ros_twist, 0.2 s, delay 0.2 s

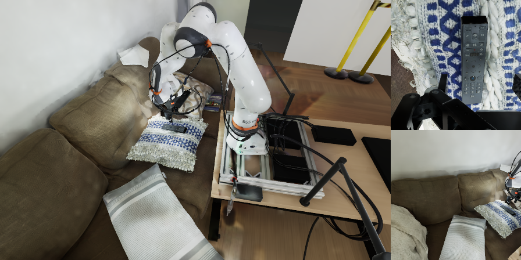R 415 -178 248, -9 -1 -100, 22 98 -3, 82. Camera 107 732 1105, 13 -69 -71, -98 -18 0

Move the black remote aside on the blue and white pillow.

twist: {linear: {x: 0.010, y: 0.000, z: -0.099}, angular: {x: 0.02, y: 0.09, z: 0.01}}
gripper: {position: 0.076}
